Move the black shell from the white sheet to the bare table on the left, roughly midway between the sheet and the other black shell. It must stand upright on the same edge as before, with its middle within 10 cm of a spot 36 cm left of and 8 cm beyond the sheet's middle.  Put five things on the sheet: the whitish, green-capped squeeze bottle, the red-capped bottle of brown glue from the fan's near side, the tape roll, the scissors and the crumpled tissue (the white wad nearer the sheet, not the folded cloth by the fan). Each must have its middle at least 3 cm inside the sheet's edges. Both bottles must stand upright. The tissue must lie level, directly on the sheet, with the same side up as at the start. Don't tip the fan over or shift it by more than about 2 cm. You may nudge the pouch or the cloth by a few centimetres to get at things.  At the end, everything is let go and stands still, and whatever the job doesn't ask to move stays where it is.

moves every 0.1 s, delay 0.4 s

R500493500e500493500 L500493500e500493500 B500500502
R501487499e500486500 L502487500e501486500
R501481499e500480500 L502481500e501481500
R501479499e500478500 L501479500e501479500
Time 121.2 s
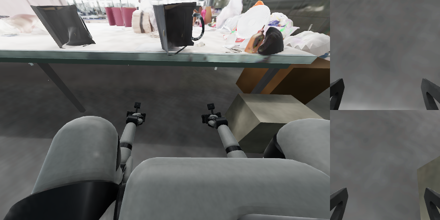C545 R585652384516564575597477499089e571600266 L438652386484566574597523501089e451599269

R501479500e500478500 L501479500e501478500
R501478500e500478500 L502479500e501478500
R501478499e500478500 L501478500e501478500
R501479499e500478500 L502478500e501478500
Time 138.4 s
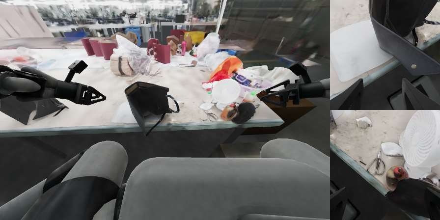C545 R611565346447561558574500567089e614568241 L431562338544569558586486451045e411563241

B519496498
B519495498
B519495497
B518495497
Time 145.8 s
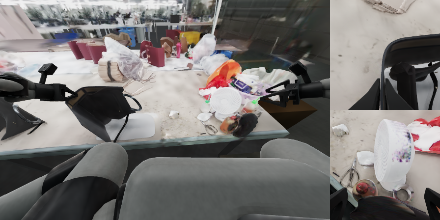C546 R610570342447561559574500567089e613573237 L385574348515568572599487492006e407563242

L444499495500479500495
L445497496500480500494
L447494498501481500494
L449493497501481501494
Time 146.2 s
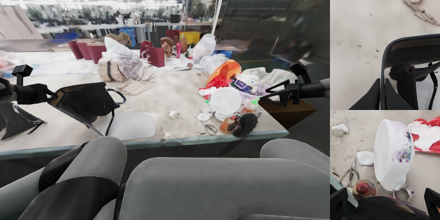C546 R610570342447561559574500567089e613573237 L364575346495568573598487518006e407562246

L458492499501485501494
L466493500501488501494
L475496500501491501494
L481500500501493501495
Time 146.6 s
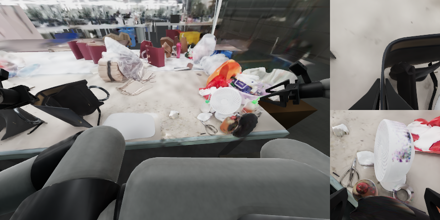C546 R610570342447561559574500567089e613573237 L338578343473569567586486549006e406558254

L490506500501496501494
L496512500
L498509499
L499505498
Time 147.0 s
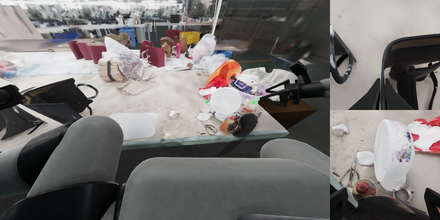C546 R610570342447561559574500567089e613573237 L327578343463568563579486560006e406553260

L499500498
L499497499
L498497499
L499498499
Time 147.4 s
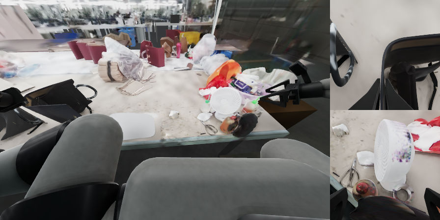C546 R610570342447561559574500567089e613573237 L327582343463568564577485561006e406554260

L499498499
L499498500
L499498499
hold
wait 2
